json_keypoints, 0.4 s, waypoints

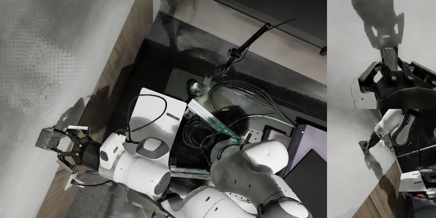R 574 138 502, 97 4 -26, -4 100 -1, 50. Camera 305 -14 1545, 1 -4 -100, -93 -37 0
{"arm": {"points": [457.8, 133.3, 532.8, 575.1, 102.9, 502.2, 572.3, 172.5, 501.5]}}

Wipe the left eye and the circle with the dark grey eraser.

{"arm": {"points": [453.7, 104.7, 517.4, 569.1, 93.3, 483.1, 568.3, 122.5, 483.2]}}
